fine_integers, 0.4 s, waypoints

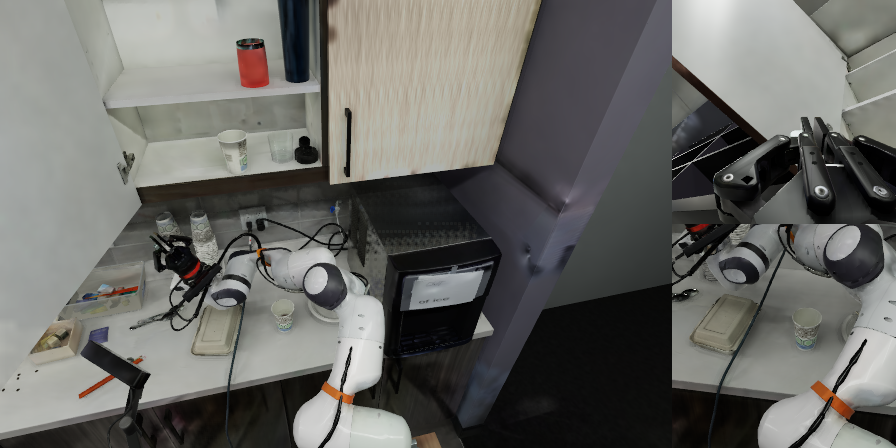R 533 435 577, -6 40 92, 58 -73 35, 10. Camera -355 110 1235, 78 -16 -60, -21 -98 0
53252,43479,57680,-924,-5347,-24592,967

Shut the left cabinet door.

51477,51061,55649,-1281,-3386,-24594,972
